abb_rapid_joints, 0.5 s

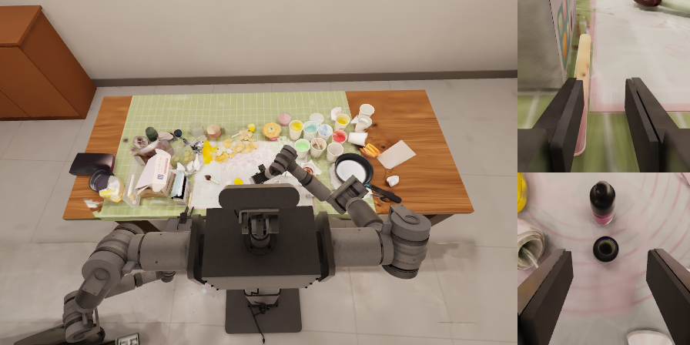R joints 143 -95 -136 -88 28 106 29, 425 -16 100, 35 17 -92, 45 -89 0, 36. L joints -50 -53 144 -114 96 56 -111, 305 338 18, 93 -10 -36, -8 -100 6, 20. Camera -170 -6 1255, 48 1 -88, -2 -100 -2
T_ROB_R: MoveAbsJ [143.3,-95.0,-136.2,-88.4,28.1,105.7,29.0], vmax, fine, tool0;
T_ROB_R: g_MoveTo 35.8;
T_ROB_L: MoveAbsJ [-50.5,-52.6,143.6,-114.3,96.2,56.3,-111.3], vmax, fine, tool0;
T_ROB_L: g_MoveTo 20.3;

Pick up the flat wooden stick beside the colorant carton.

T_ROB_R: g_MoveTo 36.3;
T_ROB_L: MoveAbsJ [-47.9,-51.6,143.9,-115.4,97.1,57.1,-111.8], vmax, fine, tool0;
T_ROB_L: g_MoveTo 20.8;
